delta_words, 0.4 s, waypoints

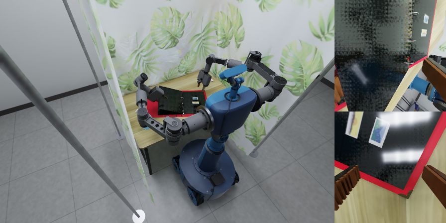R 311 1077 1156, -18 96 -21, -40 13 91, 68. L -32 1061 990, 66 74 11, 74 -67 2, 68. Camera 1166, 0 78 63, 100 0 0

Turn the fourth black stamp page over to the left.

R right 24 down 9 near 4 tipnear 2 cw 6 tipright 5 L left 7 down 20 near 1 tipaway 0 open 1
